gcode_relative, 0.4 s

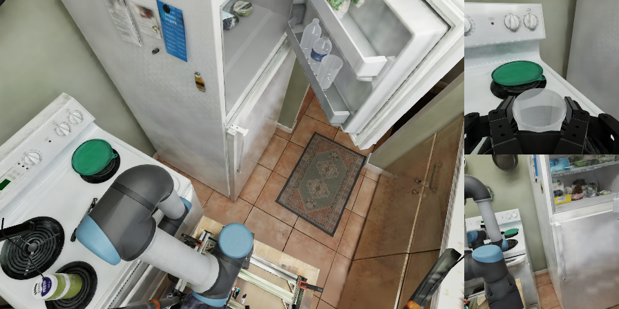R 108 486 132, 65 69 -32, 73 -68 0, 61. Camera -115 -13 1074, 44 10 -89, 22 -98 0

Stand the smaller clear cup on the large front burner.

G91 G1 X0.4 Y-0.2 Z-9.3 A0.0 B0.0 C0.0 S20.7
